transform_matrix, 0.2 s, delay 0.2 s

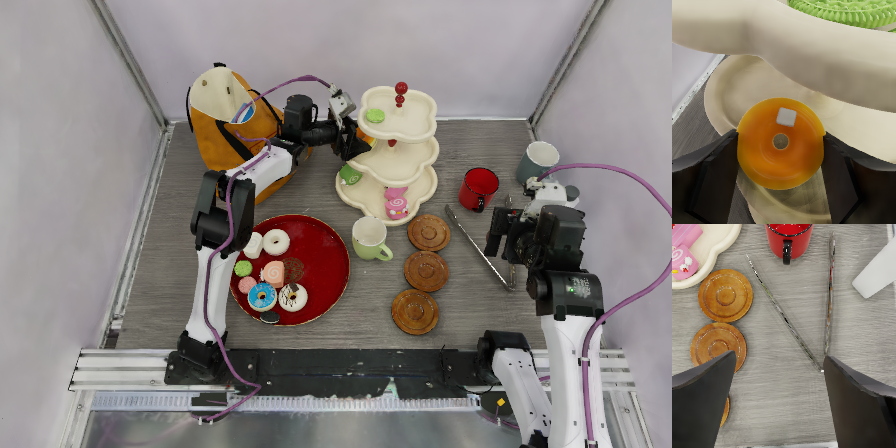R 213 -320 233, 82 -7 -57, -8 -100 0, 71. L 536 -38 170, 33 -93 -16, -94 -34 1, 61. Camera -176 13 961, 50 2 -87, 1 -100 -2
right matrix: 0.572 -0.084 0.816 0.213 -0.045 -0.996 -0.071 -0.320 0.819 0.004 -0.574 0.233; gripper: 0.071
left matrix: 0.067 -0.941 0.332 0.536 -0.147 -0.338 -0.929 -0.038 0.987 0.014 -0.162 0.170; gripper: 0.061

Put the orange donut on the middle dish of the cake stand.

right matrix: 0.573 -0.084 0.815 0.213 -0.045 -0.996 -0.071 -0.320 0.818 0.004 -0.575 0.233; gripper: 0.072
left matrix: 0.068 -0.941 0.333 0.536 -0.148 -0.339 -0.929 -0.038 0.987 0.014 -0.162 0.170; gripper: 0.084
